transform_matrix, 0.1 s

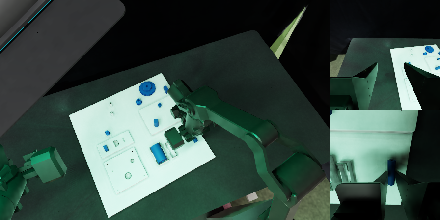R 342 -171 27, 1 -1 -100, 15 -99 1, 11. L 353 243 282, 75 -1 -66, 0 -100 1, 50. Camera 131 -8 757, 41 -14 -90, -36 -93 -2
right matrix: 0.989 0.150 0.006 0.342 0.150 -0.989 -0.005 -0.171 0.005 0.006 -1.000 0.027; gripper: 0.011
left matrix: 0.658 -0.001 0.753 0.353 0.005 -1.000 -0.006 0.243 0.753 0.007 -0.658 0.282; gripper: 0.050

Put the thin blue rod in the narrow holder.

right matrix: 0.989 0.149 0.004 0.342 0.149 -0.989 -0.006 -0.171 0.004 0.006 -1.000 0.031; gripper: 0.000
